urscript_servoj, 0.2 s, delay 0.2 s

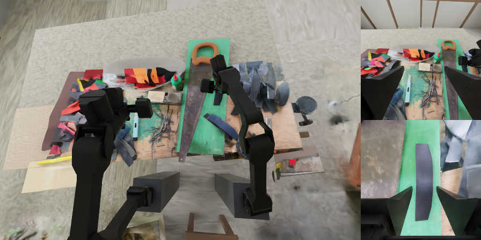R joints 16 136 115 -54 8 22, 508 -111 27, 28 -6 -96, -13 -99 2, 52. L joints 1 70 74 -43 0 -1, 355 234 284, 78 1 -63, 3 -100 2, 85. Camera 144 0 778, 26 11 -96, 4 -99 -10
servoj([0.2750, 2.3796, 2.0068, -0.9404, 0.1337, 0.3825]) # right
rq_move(101) # right
servoj([0.0158, 1.2166, 1.2944, -0.7562, 0.0004, -0.0252]) # left
rq_move(2) # left

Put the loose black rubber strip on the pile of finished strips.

servoj([0.2731, 2.3868, 1.9944, -0.9352, 0.1229, 0.3828]) # right
rq_move(98) # right
